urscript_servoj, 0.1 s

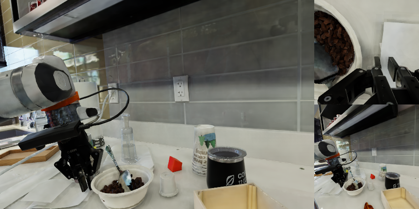R joints 8 -11 24 -164 -19 154 9, 160 -326 28, -18 -14 -97, 75 62 -23, 19. Camera -322 -135 276, 71 -70 -9, -70 -71 -7
servoj([0.1423, -0.1843, 0.4113, -2.8583, -0.3320, 2.6921, 0.1559])
rq_move(200)

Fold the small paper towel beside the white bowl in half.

servoj([0.1205, -0.1482, 0.4221, -2.8580, -0.3782, 2.7199, 0.2058])
